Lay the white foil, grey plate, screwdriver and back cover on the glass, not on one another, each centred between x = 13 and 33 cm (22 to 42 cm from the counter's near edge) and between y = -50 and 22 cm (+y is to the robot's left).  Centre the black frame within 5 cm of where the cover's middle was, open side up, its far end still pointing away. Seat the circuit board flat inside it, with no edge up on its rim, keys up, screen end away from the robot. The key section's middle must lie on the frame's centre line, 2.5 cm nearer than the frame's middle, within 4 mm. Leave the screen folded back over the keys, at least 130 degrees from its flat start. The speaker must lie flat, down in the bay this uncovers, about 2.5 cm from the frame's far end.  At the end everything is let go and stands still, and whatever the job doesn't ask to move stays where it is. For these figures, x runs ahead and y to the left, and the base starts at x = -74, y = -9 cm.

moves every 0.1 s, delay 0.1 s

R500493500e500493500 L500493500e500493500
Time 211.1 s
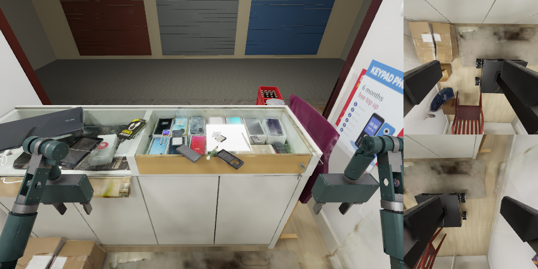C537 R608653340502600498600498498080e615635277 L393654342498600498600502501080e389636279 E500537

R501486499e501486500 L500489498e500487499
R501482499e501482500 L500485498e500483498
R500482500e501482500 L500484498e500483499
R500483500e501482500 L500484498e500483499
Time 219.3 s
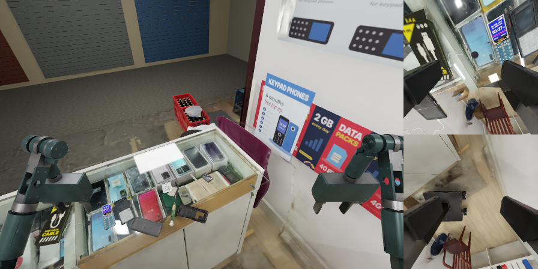C538 R607652340502600498600498499080e614635278 L392652341498600498600502501080e389636279 E500537

hold
hold
hold
L508501499500495500484
L516502499500489500484
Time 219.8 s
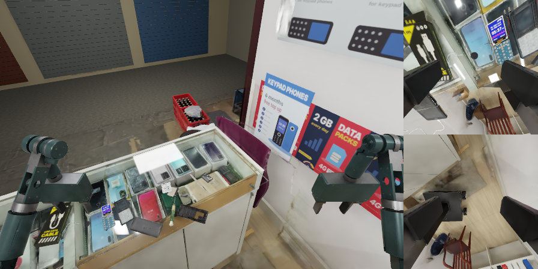C538 R607652340502600498600498499080e614635278 L393652341499600498600501505070e392636278 E500537

L534506499501478500494
L548509498501469500500
L557510496501466499500
L559510496501464499500
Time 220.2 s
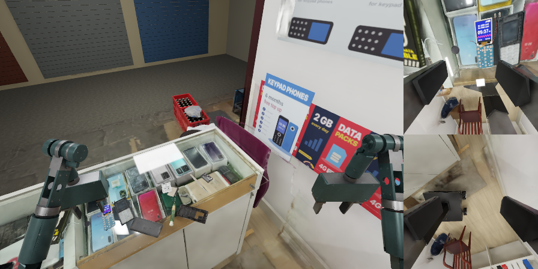C538 R607652340502600498600498499080e614635278 L410656340499600499588501547064e408638276 E500537

L560511496501464499500
L560511496501464499500e538498487
L558510496500465499500e528498488
L553510496500466500500
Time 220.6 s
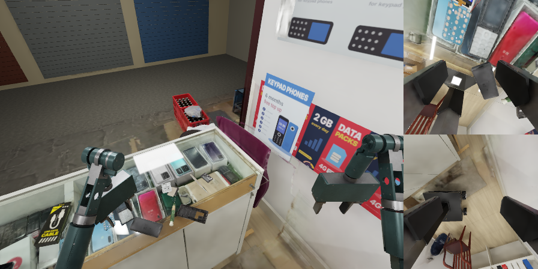C538 R607652340502600498600498499080e615635278 L432660339500600501555499584064e424638271 E500537

L539510497500476500500
L523511498500487500500e497502497
L513513499500494500500e489504498
L507516499
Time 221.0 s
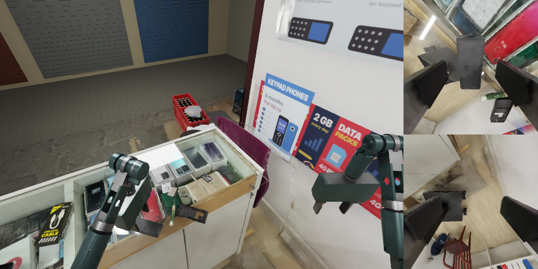C538 R607652340502600498600498499080e615635278 L447664338501600501526499597064e428638269 E500537

L502510499
L500503499e494501501
Le494501502
hold
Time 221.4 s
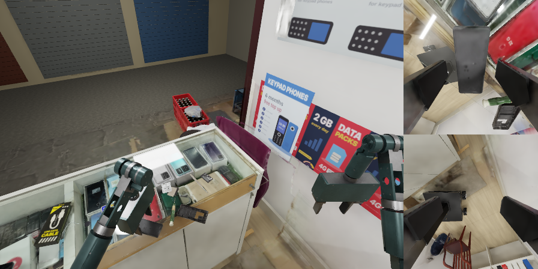C538 R607652340502600498600498499080e615635278 L448668338500600500526500597064e426639268 E500537

hold
hold
L505500499
L509500497501501501500
L506507497e483503503
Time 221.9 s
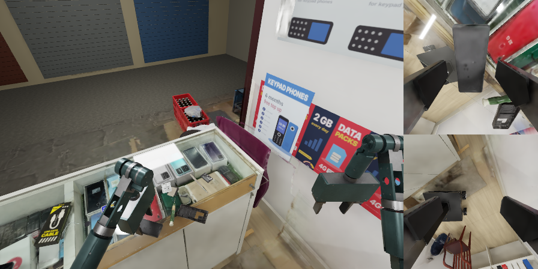C538 R607652340502600498600498499080e615635278 L449668338500600501526499597064e425639268 E500537

L503514498e475505504
L498513500
L499509500
L500505500e488500504
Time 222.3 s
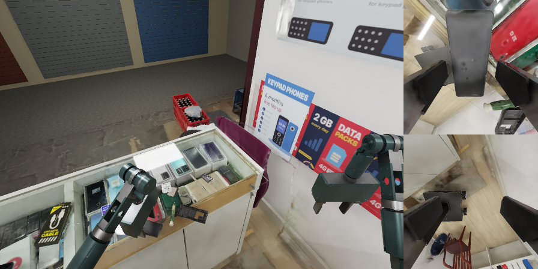C538 R607652340502600498600498499080e615635278 L450672338500600502526498596064e419641269 E500537

L500501500e489500505
L498499501
hold
hold
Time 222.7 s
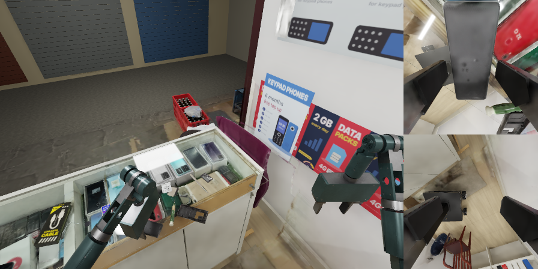C538 R607652340502600498600498499080e615635278 L451674337500600501527499596064e417641269 E500537

L500500500499500500477
L500500500499500500477
L500500500500500500492
L500500500500500500494
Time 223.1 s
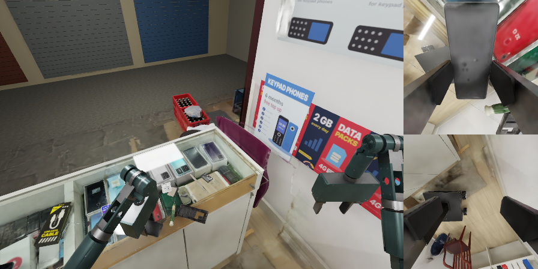C538 R607652340502600498600498499080e615635278 L451673337500600501527499596047e417641270 E500537

L500500500500500500495
L500500500500500500495
L500500500500500500505
hold
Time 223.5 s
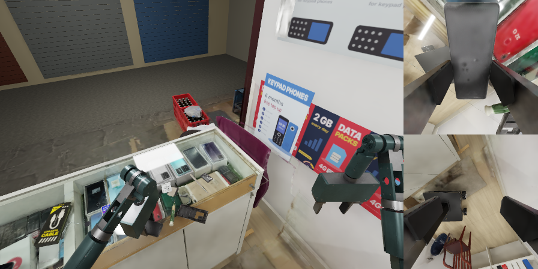C538 R607652340502600498600498499080e615635278 L451673337500600501527499596047e417641270 E500537

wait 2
L499490500
L499481500
L493479509e485493520
L485481516e476491525
L467489529
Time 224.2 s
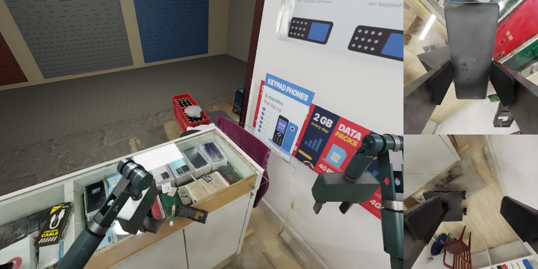C538 R607652340502600498600498499080e615635278 L449667339500600501527499596047e414639275 E500537

L459497538
L453500543
L452500544e467482526
L451499544e468480526
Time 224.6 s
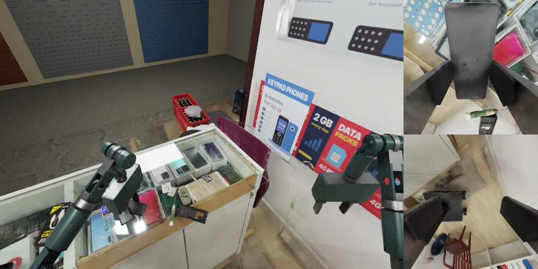C538 R607652340502600498600498499080e615635278 L430666357500600501527499596047e402632286 E500537

L449499544
L451499543
L451499543
L460499536500499499500
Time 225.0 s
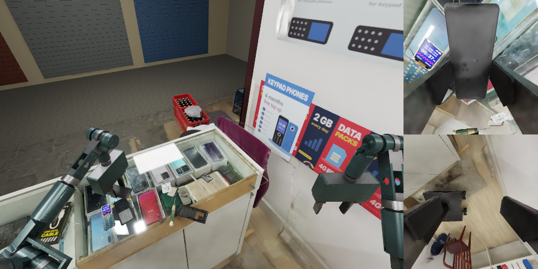C538 R607652340502600498600498499080e615635278 L412666373499600501527499596047e392625295 E500537

L468500528
L482508516
L492516507
L497516502
